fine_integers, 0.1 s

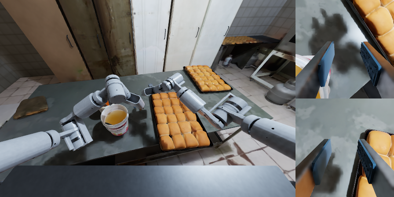R 674 -5 204, 64 29 -71, 37 -93 -5, 36. L 501 68 222, 32 -23 -92, -47 -88 6, 36. Base. Camera 60 0 752, 71 0 -71, 0 -100 0
67366,-546,20400,-26991,-4869,-10927,3555,50109,6755,22242,28487,-7008,5644,3610,0,0,0

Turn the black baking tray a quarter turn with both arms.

67357,-519,20399,-26981,-4882,-10917,3584,50123,6766,22237,28499,-6994,5669,3644,-247,-947,-145
